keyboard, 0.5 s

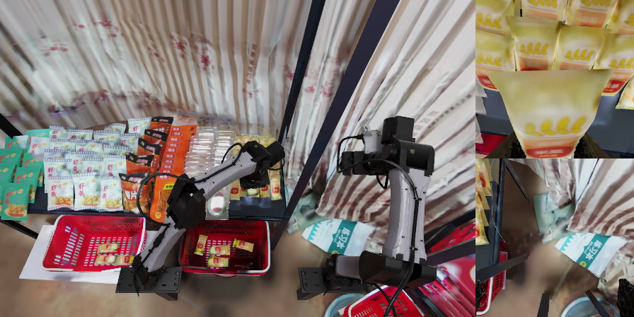R 380 663 428, -2 89 46, 100 1 1, 94. L 72 866 466, -2 99 16, 99 0 14, 33. Camera 1415, 2 83 56, 100 -2 0

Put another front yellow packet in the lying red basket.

L> a70 r6 w4 k5 q7 x4
